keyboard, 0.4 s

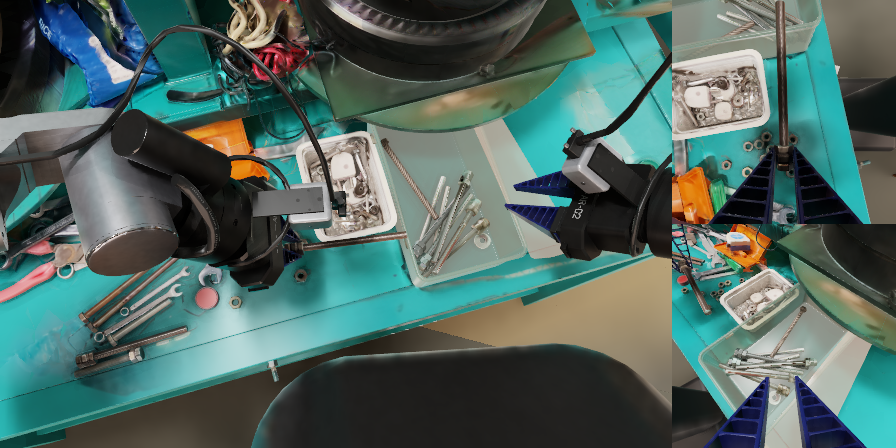R 219 599 212, -67 65 35, 46 0 89, 26. L -50 631 157, 48 88 5, 10 0 -99, 19. Camera 752, 0 96 28, 100 0 0

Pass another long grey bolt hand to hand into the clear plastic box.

R> a111 f1 s28 q23 l1 L> a1 x19
